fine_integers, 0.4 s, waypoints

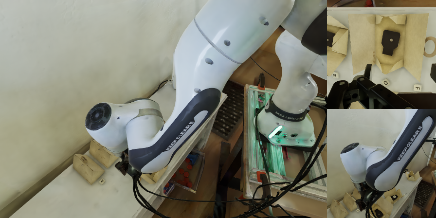R 479 293 119, -9 -22 -97, 33 91 -24, 88. Camera 298 571 764, 19 -64 -75, -96 -29 0
47946,29348,11907,-5288,-30260,3677,8772

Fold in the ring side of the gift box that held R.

48297,29221,11084,-5292,-30296,3651,8812
